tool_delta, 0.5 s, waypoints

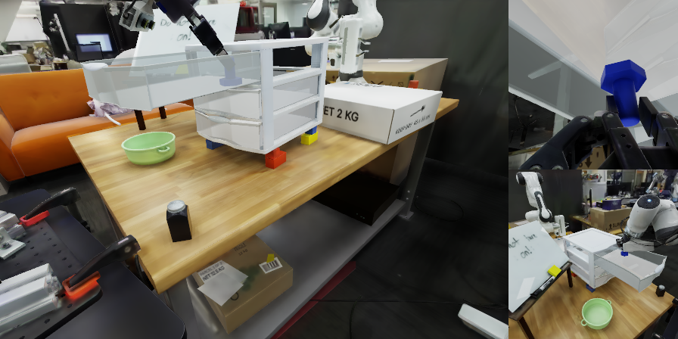R -59 42 581, 57 82 10, -16 -1 99, 25. Camera 315, -2 46 89, 100 5 0

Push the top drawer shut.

R503499487501502499475
